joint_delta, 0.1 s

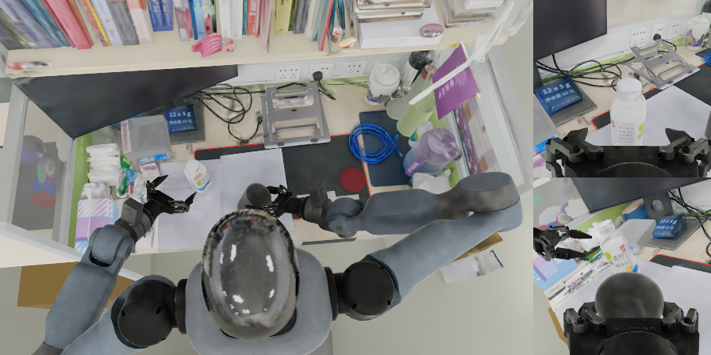R joints -154 -26 73 128 82 16 5, 320 -3 115, 37 82 -44, 74 -55 -40, 83. L joints 109 -36 -54 -134 -46 26 13, 373 208 145, 69 -49 -54, -58 -82 0, 103. Camera -49 -21 1299, 34 -2 -94, -8 -100 -1

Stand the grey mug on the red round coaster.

R509611469504516516463459 L489517536508504474478500
